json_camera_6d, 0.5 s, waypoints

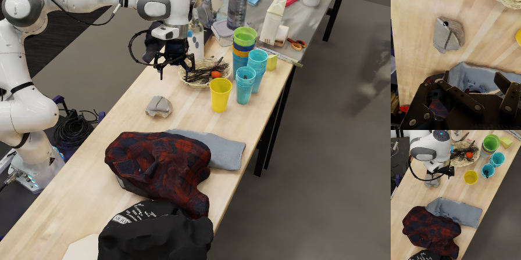R -80 -185 1363, -7 88 47, 100 7 2, 89. Camera 1118, 0 -62 -78
{"arm": {"position": [-0.080, -0.185, 1.363], "rotation": [0.015, -0.475, 0.880, 0.998, 0.066, 0.018], "gripper": 0.089}}

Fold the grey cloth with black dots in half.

{"arm": {"position": [-0.082, -0.190, 1.361], "rotation": [0.018, -0.490, 0.872, 0.998, 0.058, 0.012], "gripper": 0.089}}
